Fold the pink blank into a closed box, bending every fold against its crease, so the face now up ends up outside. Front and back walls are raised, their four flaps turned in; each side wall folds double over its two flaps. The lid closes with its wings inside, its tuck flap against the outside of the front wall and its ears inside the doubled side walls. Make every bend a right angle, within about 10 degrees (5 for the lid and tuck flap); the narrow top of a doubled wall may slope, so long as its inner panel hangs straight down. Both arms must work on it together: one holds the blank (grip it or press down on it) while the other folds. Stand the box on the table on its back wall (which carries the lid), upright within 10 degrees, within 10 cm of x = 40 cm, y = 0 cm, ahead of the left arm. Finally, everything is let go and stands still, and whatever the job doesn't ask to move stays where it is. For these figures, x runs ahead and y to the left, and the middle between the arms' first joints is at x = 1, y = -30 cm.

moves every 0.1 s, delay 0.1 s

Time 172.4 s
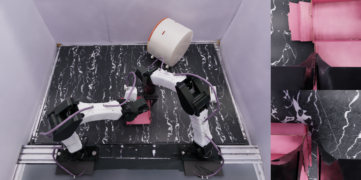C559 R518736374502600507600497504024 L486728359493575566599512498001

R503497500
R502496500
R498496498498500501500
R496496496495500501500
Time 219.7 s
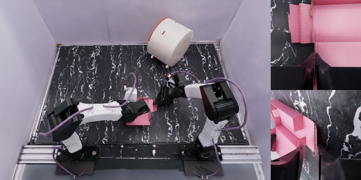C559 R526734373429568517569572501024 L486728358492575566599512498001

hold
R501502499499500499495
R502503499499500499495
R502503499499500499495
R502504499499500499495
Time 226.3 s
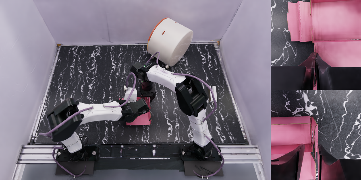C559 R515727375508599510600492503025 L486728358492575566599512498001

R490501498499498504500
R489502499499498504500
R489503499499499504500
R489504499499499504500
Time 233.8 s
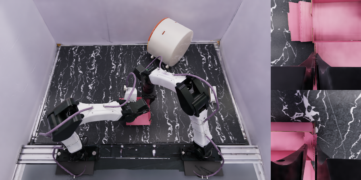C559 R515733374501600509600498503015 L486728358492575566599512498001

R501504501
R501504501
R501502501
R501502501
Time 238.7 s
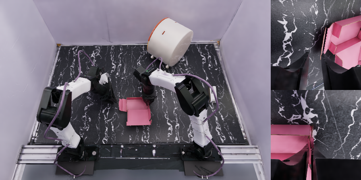C559 R516735374502600508600498504005 L469729373550585517585448506023

L517509496499505493500
L514511494498504494500
L512513492496503495500
L512514491496503495500
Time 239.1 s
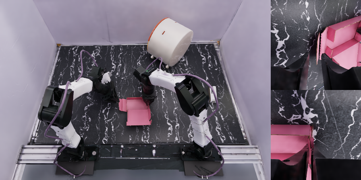C559 R516735374502600508600498504005 L472730375553583519584446502023

L513515489495503495500
L512516489495503495500
L510514488495503496500
L509512488495502496500
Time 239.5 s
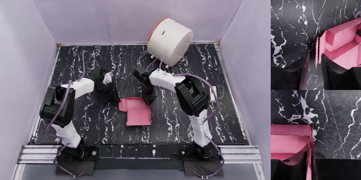C559 R516735374502600508600498504005 L473732376553582519584446501023

L507510488495502496500
L506510488495502496500
L505510487495502496500
L505510487495502496500
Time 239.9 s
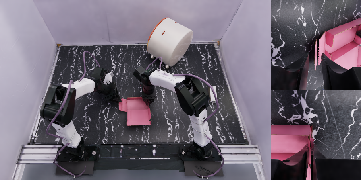C559 R516735374502600508600498504005 L474732376554582519584445501023

L505508488495502496500
L505504493497502497500
L504500497
L502499499
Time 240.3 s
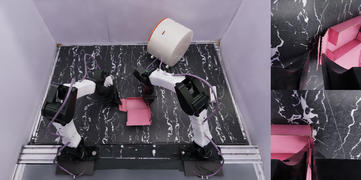C559 R516735374502600508600498504005 L475735373556581515582443502023

hold
hold
hold
hold
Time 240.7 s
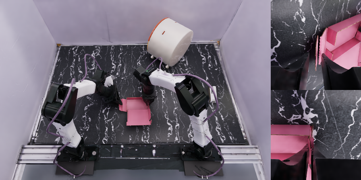C559 R516735374502600508600498504005 L475735373557581514582442502023

L499500500500500501495
L500501501500500501495
L500501501500500501495
L500501501500500500495
L500501501500500500495
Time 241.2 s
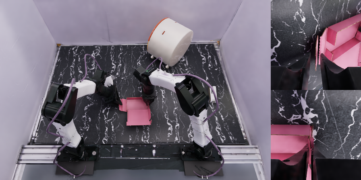C559 R516735374502600508600498504005 L475735373557581514582442502017

L500501501500500500495
L500501501500500501495
L500501501500500501495
L500501501500500500495
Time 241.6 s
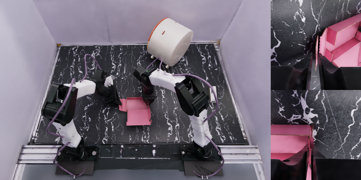C559 R516735374502600508600498504005 L475735373557581514582442502010

L500500501500500500495
L500500501500500500495
L500499501500500500495
hold
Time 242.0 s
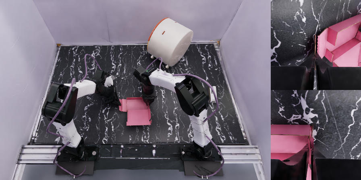C559 R516735374502600508600498504005 L475735372557581514582442502001

hold
hold
L500498501501499496500
L501496501502499492500
L502494501502499489500
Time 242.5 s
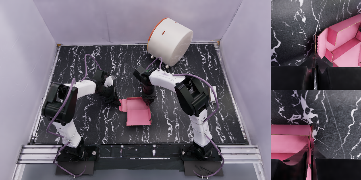C559 R516735374502600508600498504005 L476735372558581514581442502001

L502493500502499488500
L503491501501500490500
L504489501501500493500
L506488501501500499500
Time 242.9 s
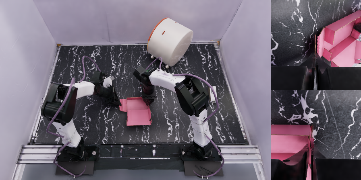C559 R516735374502600508600498505005 L476734372564576514576435502001

L507487501501500504500
L508486502501499509500
L509484503501499514500
L511483503501499517500
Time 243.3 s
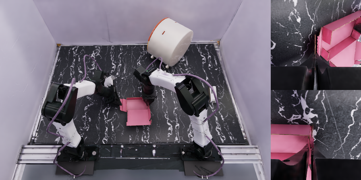C559 R516735374502600508600498504005 L477734372558580514581441502001

L511483502501499517500
L508487501501498513500
L505491501501498514500
L500495501501498517500
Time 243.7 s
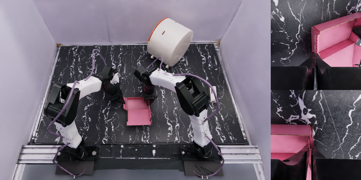C559 R516735374502600508600498504005 L482730373548586514587451501001

L498496501500498516500
L499498501500498517500
L499499502500499517500
L499499502500499514500
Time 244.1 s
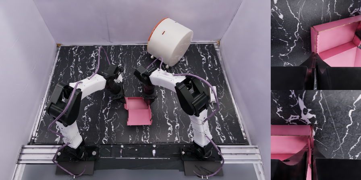C559 R516735374502600508600498504005 L483729373535593514593465501001

L499498502501499509500
L498497501501499504500
L498497501
L499497501
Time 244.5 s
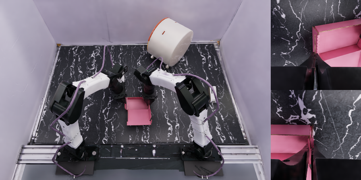C559 R516735374502600508600498504005 L483730373530595513595470501001

L498497501
L499497501
L499497501
L499497501
L499498501
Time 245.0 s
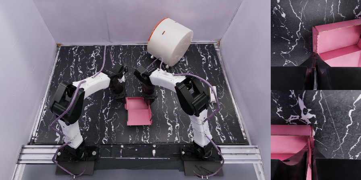C559 R516735374502600508600498504005 L483729373528595514596471501001

L499498501
L499498501
L499498501
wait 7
R500500501500500500517
R500500501500500500517
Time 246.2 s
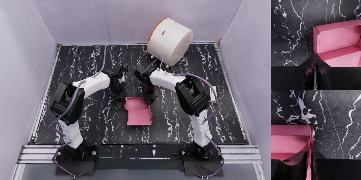C559 R516735374502600508600498504006 L483729373527595514596472502001

R500500501500500500515
hold
hold
hold
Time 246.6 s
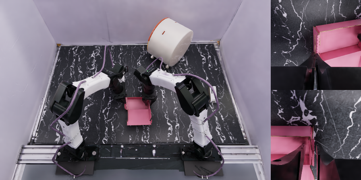C559 R516736374501600509600498504021 L482729373527595514596472502001

hold
R501495499
R501492498
R500486498
R499479499
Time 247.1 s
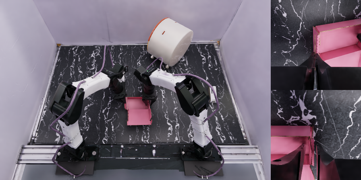C559 R517736374502600508600498504021 L483729373528595514596472501001

R498471500
R497463501
R499459494504501503500
R501455486506501504500
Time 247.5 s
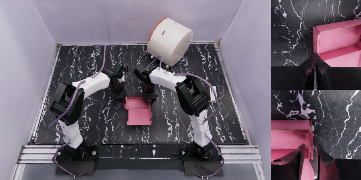C559 R517732373503600507600496504021 L483729373528595514596472501001

R503452479508501505500
R504452474509501505500
R505460472509501504500
R506467471509501503500
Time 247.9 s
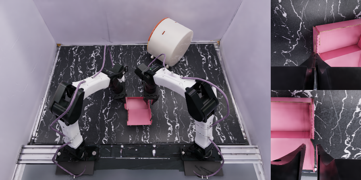C559 R517721368499599512600500504021 L483729373528595514596472501001

R505476468508502502500
R504481468508502503500
R503485478507502503500
R502489482507503503500
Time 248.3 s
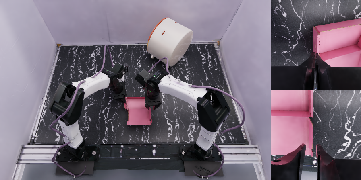C559 R519716355499599517600500505021 L483729373528595514596472501001

R500491487508503504500
R499493485507503503500
R498492489507502504500
R496491493507502505500
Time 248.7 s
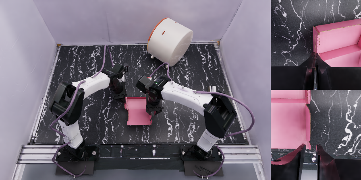C559 R519716350499598520600500505021 L483729373528595514596472501001

R498493496507502504500
R498494495506502504500
R498494495506501504500
R498494495506501504500
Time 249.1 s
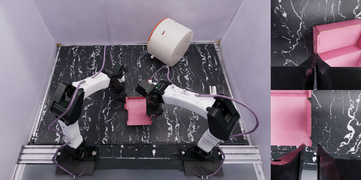C559 R519717347498598522600501504021 L483729373528595514596472501001

R498494495506502504500
R497493498506502504500
R497492501505502504500
R498492503505501504500
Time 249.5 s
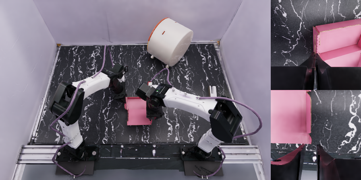C559 R519717345498597523600501504021 L483729373528595514596472501001

R498492504505501504500
R498492503505501504500
R498491503504501504500
R498492503504501503500
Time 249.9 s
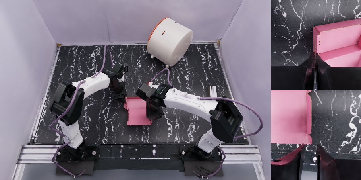C559 R519716346497597525600503503021 L483729373528595514596472501001

R499495502502500502500
hold
hold
hold
